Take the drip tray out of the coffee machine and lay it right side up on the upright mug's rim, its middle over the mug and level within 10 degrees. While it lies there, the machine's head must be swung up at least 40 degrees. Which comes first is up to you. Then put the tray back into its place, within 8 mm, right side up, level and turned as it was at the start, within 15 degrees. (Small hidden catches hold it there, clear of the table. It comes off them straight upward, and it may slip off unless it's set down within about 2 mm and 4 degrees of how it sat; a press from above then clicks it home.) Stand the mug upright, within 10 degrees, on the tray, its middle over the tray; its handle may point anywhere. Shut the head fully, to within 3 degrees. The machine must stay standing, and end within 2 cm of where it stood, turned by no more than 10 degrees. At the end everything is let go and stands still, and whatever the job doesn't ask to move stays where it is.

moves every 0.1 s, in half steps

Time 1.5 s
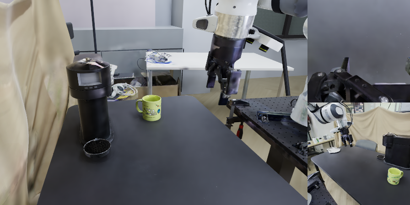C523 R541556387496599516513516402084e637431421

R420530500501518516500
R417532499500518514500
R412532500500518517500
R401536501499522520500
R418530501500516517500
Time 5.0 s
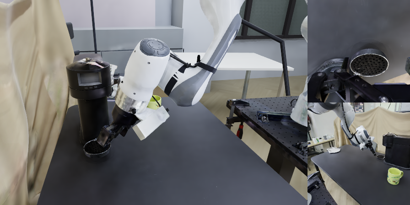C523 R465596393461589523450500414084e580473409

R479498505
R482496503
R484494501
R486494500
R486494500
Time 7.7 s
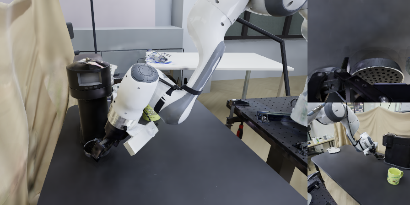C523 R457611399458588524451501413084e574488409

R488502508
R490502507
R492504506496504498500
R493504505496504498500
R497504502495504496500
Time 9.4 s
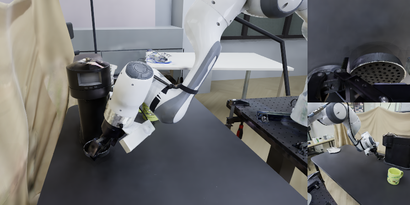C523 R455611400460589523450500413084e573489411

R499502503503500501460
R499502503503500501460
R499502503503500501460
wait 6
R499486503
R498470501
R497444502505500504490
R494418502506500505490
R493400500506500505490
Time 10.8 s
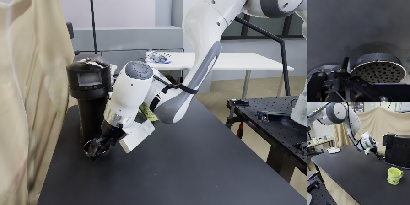C523 R455610400460589523450500413084e573488411

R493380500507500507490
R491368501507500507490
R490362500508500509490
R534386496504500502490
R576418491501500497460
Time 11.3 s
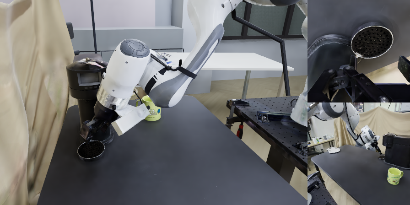C523 R450594400456586526450500414060e575481411

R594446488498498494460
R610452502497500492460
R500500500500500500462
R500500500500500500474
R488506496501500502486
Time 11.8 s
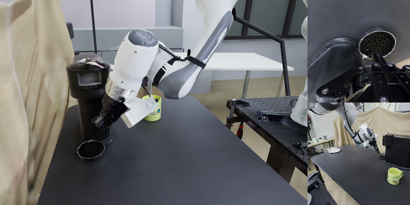C523 R457590401459587526449501414000e579474411

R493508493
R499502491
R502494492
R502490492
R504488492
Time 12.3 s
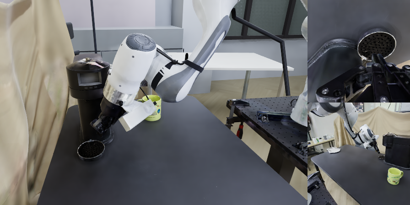C523 R455592401459587526449501414000e578476411

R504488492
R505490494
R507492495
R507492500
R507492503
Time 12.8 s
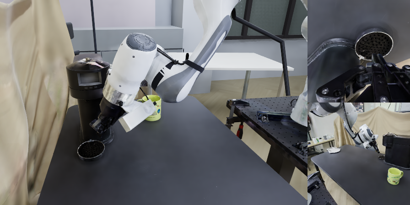C523 R455592399458587526450502413000e578476410

R505494504
R508496504
R509500503
R508502502
R507502500
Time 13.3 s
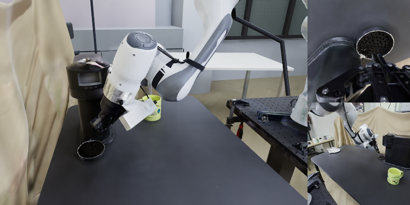C523 R456591400458587526450502414000e578475410

hold
hold
hold
hold
hold
R495516493498504497540
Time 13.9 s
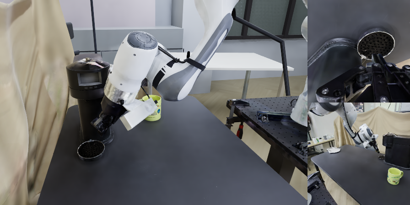C523 R456591400459587526449502414001e578475410

R494530487500508493540
R490544482502512492540
R480556478503512491540
R470564474503512491540
R465570473503514491540
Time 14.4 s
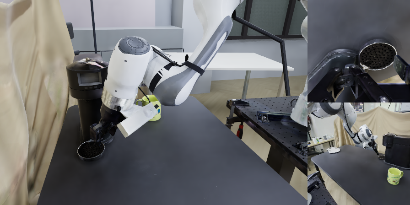C523 R459596397467590530444507418060e577479408

R460578484502510496530
R458580492502506499517
R461570500
R465562505
R466552507
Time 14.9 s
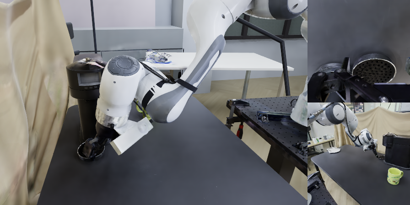C523 R456606395471590531442509419084e574490406

R468544510
R471536510
R469532512
R469530514
R470526513
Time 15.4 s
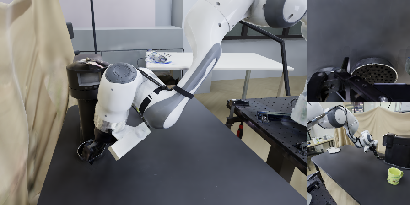C523 R455611396470590532441509419084e572495407

R469522514
R469520514
R469518514
R469518514
R473518514
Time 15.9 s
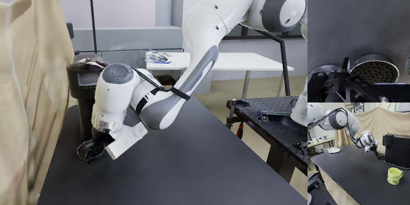C523 R452611398470590532441509419084e572497407

R476518511
R480518509
R483518507
R483518507
R483518507
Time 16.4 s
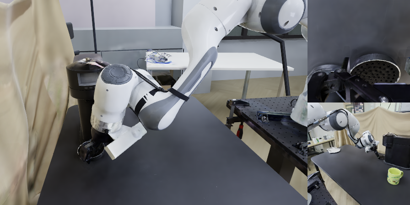C523 R452611398470590532441509420084e572498407

R482514505
R481506501
R483498497
R488490494
R497492495
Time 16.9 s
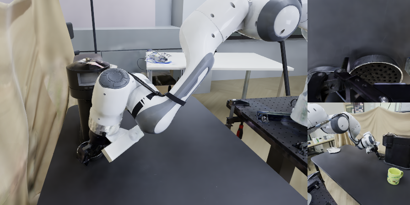C523 R449614399470590532441508420084e571503408

R501494497
R503496498
R503498501
R504498502
R504498502
R504498502
R504498502
R504498502
R504498502
R504498502
R504498502
R505496504
R506494508
R501492512
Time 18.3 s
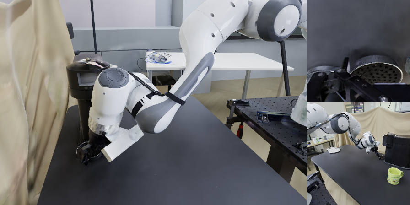C523 R449614399470590532441509420084e571503408

R494492512
R492492510
R492496506
R492496503
R491498504
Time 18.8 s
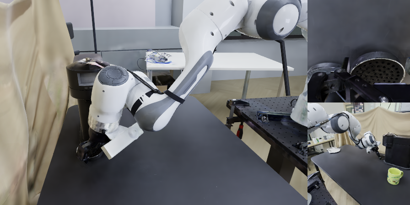C523 R449613401470590532441509420084e571502409

R491498504
R491498504498500501460
R491498504498500501460
R492498506499500503460
R493500507501500502460
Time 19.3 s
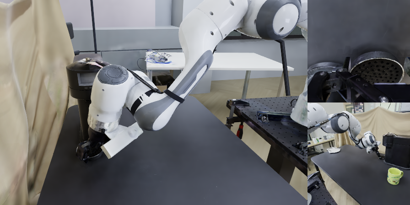C523 R449613400470590531441508419081e571502409

R493500507501500502460
R493500507501500502460
R493500507
R493500507
R493500507
R493500507
R493500507
R493500507
R493500507
R493500507
R493500507
R493500507
R493500507
R493500507
R493500507
R493500507
R493500507
R493500507
R493500507
R493500507501500502514
R493500507
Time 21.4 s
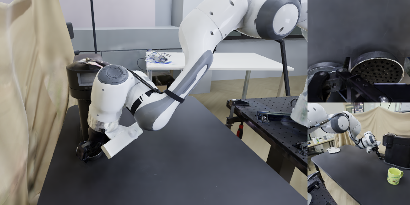C523 R449613400470590531441508419081e571502409

R493500507
R493500507
R499504503
R504508502
R506510501
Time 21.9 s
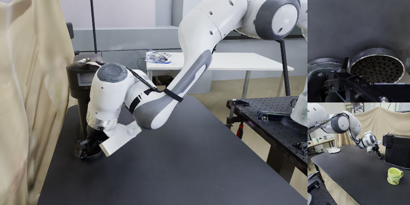C523 R447612401469590531441507419084e570502410

R506508501
R506506501
R506506501
R506504501
R504502502
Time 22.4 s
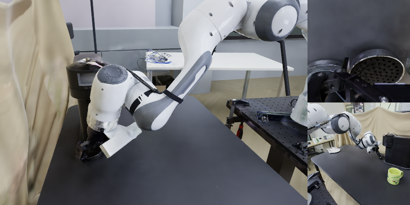C523 R447613401469590531441508419084e570503409

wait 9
R502504503
R502508503
R502508503
R501506504
R501506504
R499504503
R499504503
R499504503
R499504503500502500460
R499504503500502500460
R501506504500502500460
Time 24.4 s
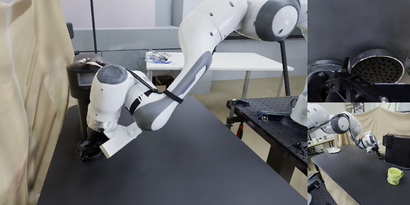C523 R448612401469590531441508419083e570503409

R501506504
R501506504
R501506504
R501506504
R501506504
R501506504
R501506504
R501506504
R501506504
R501506504
R501506504
R501506504
R501506504
R501506504
R501506504
R501506504
R501506504
R501506504
R501506504
R501506504500502500514
R501506504
R501506504
R499506503
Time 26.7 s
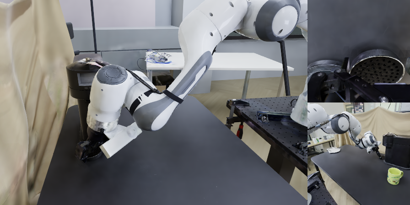C523 R448613401469590532441508419085e570503409

R499506503
R499504503
R499504503
R499504503
R499506503
R504506499
R509508496
R513508494
R513508494
R511508495
R508506497
R504506499
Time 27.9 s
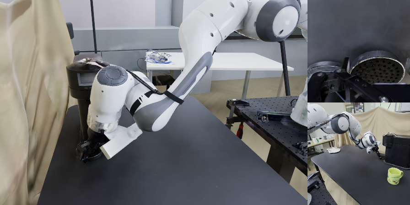C523 R448613401470590532441509420084e570503409

R501504502
R498502504
R498502504
R496502505
R496502505
R496502505
R496502505
R496502505
R496502505
R496502505
R496502505
R496502505
R496502505
R496502505
R496502505
R496502505
R496502505
R493504505
R492504506
R492504506
R492504506
R492504506
R492504506
R492502506498500501460
R492500506498500501460
R495500506497500499460
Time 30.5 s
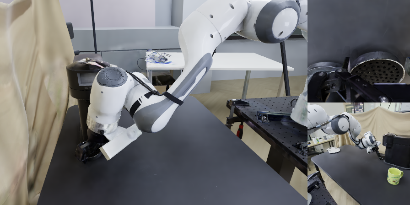C523 R448613401469590532441509420083e570504409

R495500506497500499460
R495500506497500499460
R495500506
R495500506
R495500506
R495500506
R495500506
R495500506
R495500506
R495500506
R495500506
R495500506
R495500506
R495500506
R495500506
R495500506
R495500506
R495500506
R495500506
R497494502
R502488499
R502482496
R502474492
R502468489
R503460486
R503460486
R503462486
R503462486
R503462486
R503462486
R503462486
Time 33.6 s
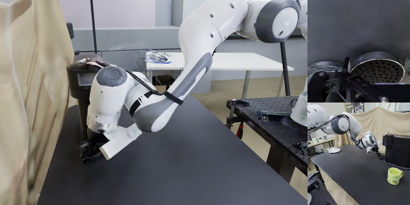C523 R448613401470590533440509420082e570503409

R501464487
R504472488
R505484487
R505492487
R505500487
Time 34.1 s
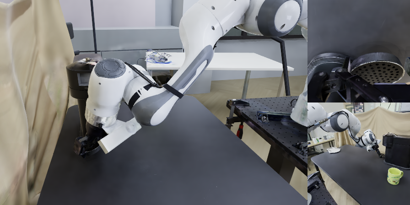C523 R448608401470590533440509421082e571500409

R503504486
R501506487
R496506488
R496504491
R495502493
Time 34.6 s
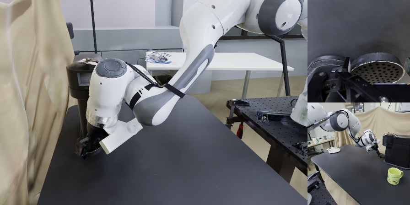C523 R449608399470590532441508420082e571499409

R495502496
R496502498
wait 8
R497502502
R500498493
R501494484
R503486476501500504490
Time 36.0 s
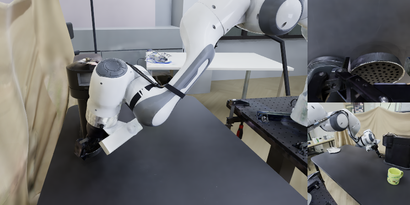C523 R449608398470590531441508420082e571499408

R504478471500500507490
R509466474499502513490
R514454481497504517490
R526442492497504517490
R537430504498504518490
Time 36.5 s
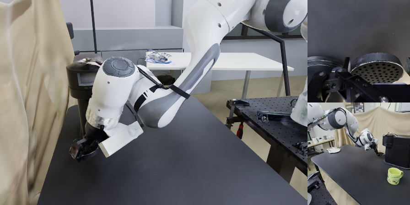C523 R447604391461588527442500419082e573496405

R538442510501504512490
R539458514502504506490
R534474513
R525484512
R520488511
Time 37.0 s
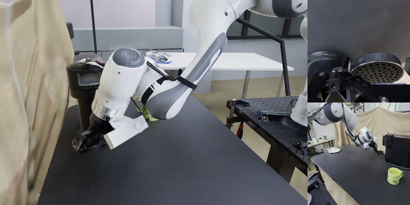C523 R450599392459587527441497419082e575488404

R518490509
R516490509
R513492505
R509494503
R504498499
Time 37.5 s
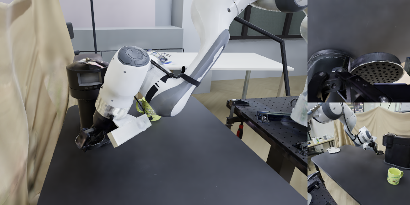C523 R452598393459586528440498420082e576485405

hold
R499504498
R496504498
R494502499
R494502499
R494502499
R494502499
R494502499
R494502499
R524484503
R553464507
R577450517
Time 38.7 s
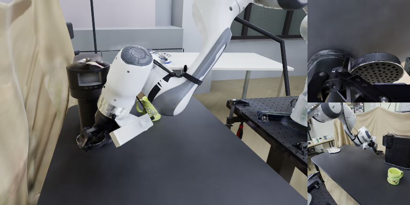C523 R453597393458586528441497419082e576483404

R599438527501504497490
R597440528
R599444541
R597452552
R594460559
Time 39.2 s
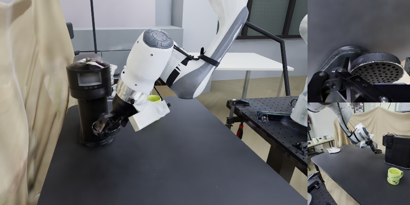C523 R466588399458586529440498420082e585467405

R589466570499502498490
R586466575
R578468575499504498490
R572472579
R564474582
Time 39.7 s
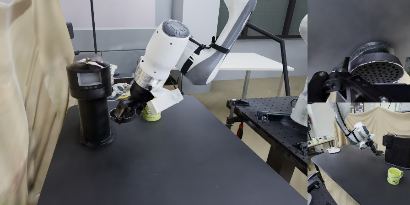C523 R477584413459586530438498421082e591458409

R558478584
R554480589497502499490
R551482591
R550482590497502499490
R547480589
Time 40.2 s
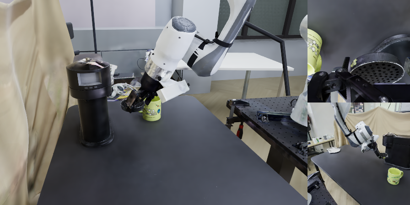C523 R484583431459586531437498422082e594453414

R546480587497502499490
R546480587
R546482587499500498490
R546484587
R543486580499498498490
